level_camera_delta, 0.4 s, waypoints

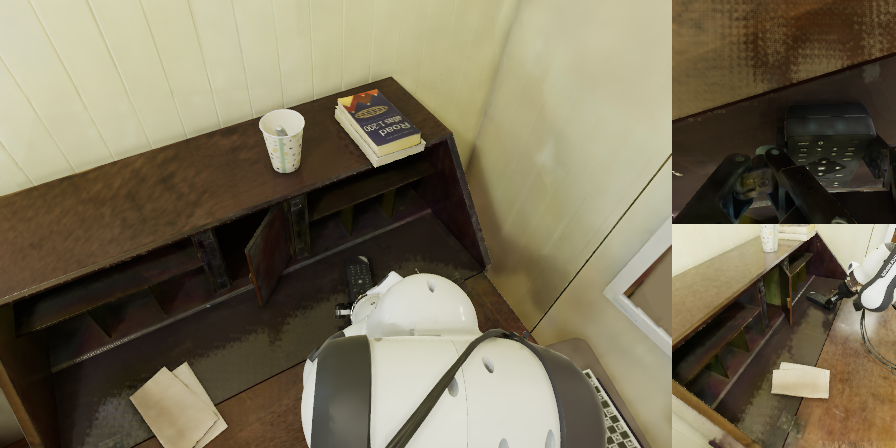R 65 879 477, -4 82 57, -100 0 -7, 56. Camera 897, 0 77 63, 100 0 0

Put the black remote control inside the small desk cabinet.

R472467453498495498460
